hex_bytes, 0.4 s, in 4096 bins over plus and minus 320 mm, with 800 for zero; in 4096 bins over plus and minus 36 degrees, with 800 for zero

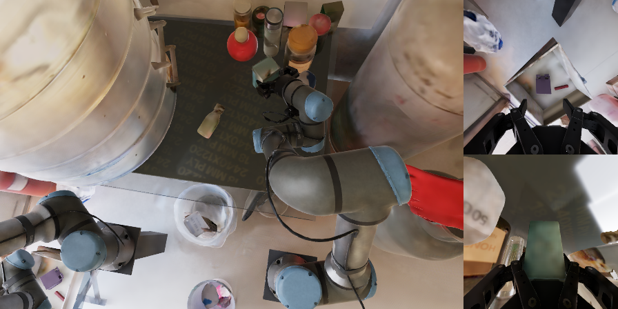R 44 1069 527, -45 64 62, -81 0 -58, 75. L -874 1284 -200, -7 100 -6, 64 0 -77, 79. Camera 1681, -7 97 22, 100 8 0

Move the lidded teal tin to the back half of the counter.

8107FB80B8008008009B380080080080080080016C
